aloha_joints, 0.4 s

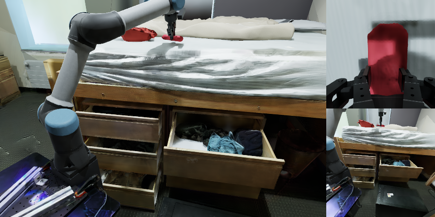R joints -197 -58 44 -96 -78 61, 799 -52 1248, 39 10 -92, -89 -22 -40, 36. Camera -354 -686 1432, 75 46 -48, 52 -85 0
[-3.441, -1.019, 0.763, -1.672, -1.360, 1.068, 0.42]

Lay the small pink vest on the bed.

[-3.442, -1.039, 0.835, -1.732, -1.360, 1.068, 0.00]
